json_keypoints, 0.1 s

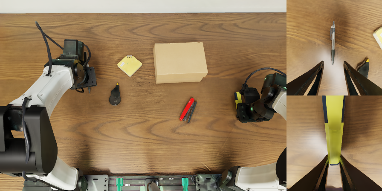R 244 -358 26, 3 1 -100, 1 -100 -1, 23. L 382 254 64, 28 5 -96, 16 -99 0, 47. Camera 66 34 789, 33 -1 -94, -1 -100 0
{"right": {"points": [240.9, -359.0, 145.6, 243.6, -336.6, 25.8, 244.1, -379.6, 25.5]}, "left": {"points": [348.1, 248.1, 179.1, 387.3, 220.6, 64.0, 376.6, 286.8, 64.1]}}

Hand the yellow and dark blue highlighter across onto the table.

{"right": {"points": [235.6, -357.4, 137.8, 235.6, -346.3, 17.9, 235.8, -366.3, 17.7]}, "left": {"points": [348.0, 248.1, 179.2, 387.3, 221.0, 64.2, 376.7, 286.4, 64.2]}}
